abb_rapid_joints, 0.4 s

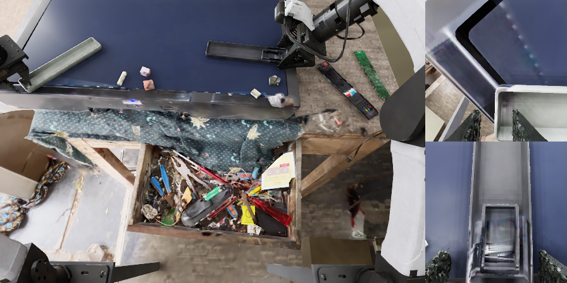R joints 5 142 142 -81 -36 -76, 494 -163 126, 6 60 -80, 99 -12 -1, 68. L joints 15 115 105 -73 -5 -32, 395 435 129, 9 12 -99, 73 -68 -1, 27. Camera 53 2 552, 43 0 -90, 1 -100 0
T_ROB_R: MoveAbsJ [4.9,142.3,142.1,-81.5,-36.1,-75.7], vmax, fine, tool0;
T_ROB_R: g_MoveTo 68.2;
T_ROB_L: MoveAbsJ [15.3,115.3,105.2,-72.7,-5.0,-31.7], vmax, fine, tool0;
T_ROB_L: g_MoveTo 26.7;

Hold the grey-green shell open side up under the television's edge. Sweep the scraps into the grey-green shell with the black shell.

T_ROB_R: MoveAbsJ [4.9,141.3,140.7,-79.6,-36.2,-75.5], vmax, fine, tool0;
T_ROB_R: g_MoveTo 67.8;
T_ROB_L: MoveAbsJ [15.4,114.8,103.3,-70.7,-4.9,-30.9], vmax, fine, tool0;
T_ROB_L: g_MoveTo 25.8;
